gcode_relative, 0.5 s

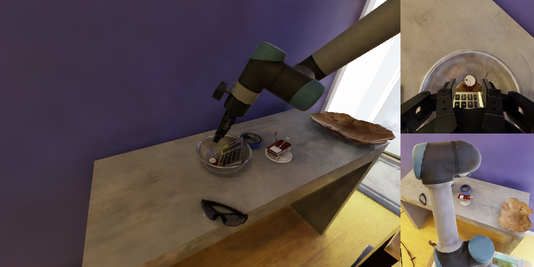R 528 475 133, 29 30 -91, 70 -71 -1, 38. Camera 120 759 452, 75 -39 -54, -47 -88 -2

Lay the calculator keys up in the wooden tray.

G91 G1 X-30.6 Y-19.2 Z6.6 A0.4 B13.6 C-36.7 S38.1
